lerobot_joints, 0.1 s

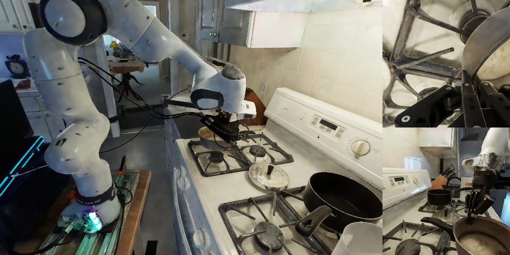R joints 1 -5 15 -137 34 143 -45, 505 194 102, 15 37 -92, -65 74 19, 5. Camera 322 -502 532, 2 88 -47, 100 -2 1
{"j1.pos": 1.2, "j2.pos": -5.3, "j3.pos": 14.9, "j4.pos": -137.3, "j5.pos": 33.6, "j6.pos": 142.9, "j7.pos": -45.0, "grip.pos": 6}

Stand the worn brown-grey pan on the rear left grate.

{"j1.pos": 0.6, "j2.pos": -3.4, "j3.pos": 17.3, "j4.pos": -134.9, "j5.pos": 28.0, "j6.pos": 148.2, "j7.pos": -25.4, "grip.pos": 0}
